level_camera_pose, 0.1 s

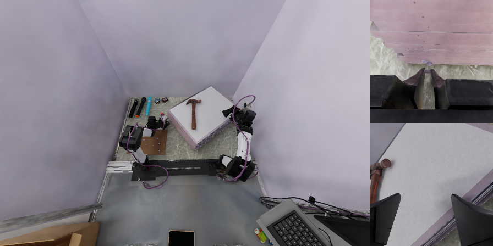R 357 725 520, -18 33 93, 85 52 -2, 87. L -127 921 537, 74 34 59, 62 1 -79, 10. Camera 977, 2 86 51, 100 -3 0
R589681380482533593585552498087 L468730384574534559562501421010

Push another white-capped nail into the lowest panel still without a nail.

R589681380482532593585552498087 L468730384574533559562502421003
